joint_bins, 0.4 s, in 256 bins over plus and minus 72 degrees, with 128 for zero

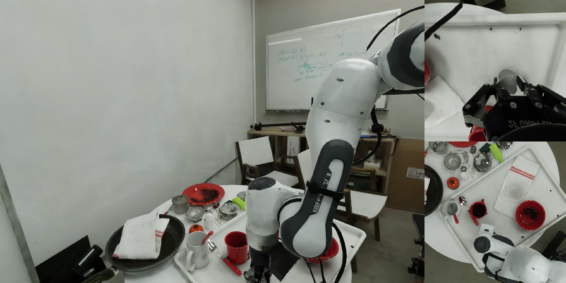R joints 3 57 5 -106 -16 163 39, 573 99 47, 0 -1 -100, 31 95 -1, 42. Camera 404 571 627, 54 -80 -25, -84 -54 -6

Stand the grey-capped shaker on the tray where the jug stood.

127 126 129 127 128 127 127 1
